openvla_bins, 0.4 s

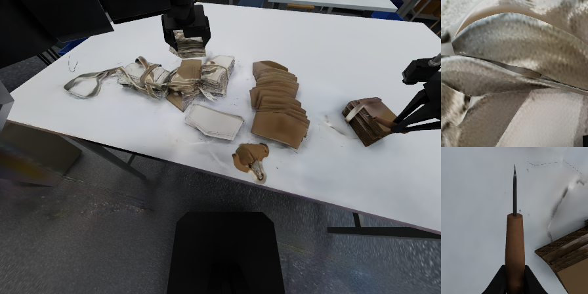R 379 -44 295, -17 42 89, 38 -80 45, 13. L -95 -314 440, -5 16 99, 99 -15 7, 78. Base. Camera 355, 0 -50 -87

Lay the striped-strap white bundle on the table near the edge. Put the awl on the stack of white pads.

121 130 123 127 130 129 0 128 128 128 128 128 128 95 128 128 128
